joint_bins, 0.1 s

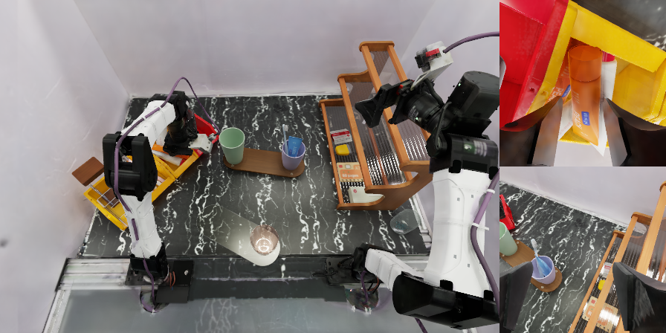R joints -14 63 81 -31 -39 -8, 324 -279 407, 89 42 -18, 43 -90 0, 89. L joints -6 121 101 -69 -3 93, 414 298 74, 2 5 -100, -99 17 -1, 40. Camera -123 11 849, 51 2 -86, 0 -100 -2

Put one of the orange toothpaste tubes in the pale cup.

128 128 128 128 128 128 255 128 128 128 128 128 128 103
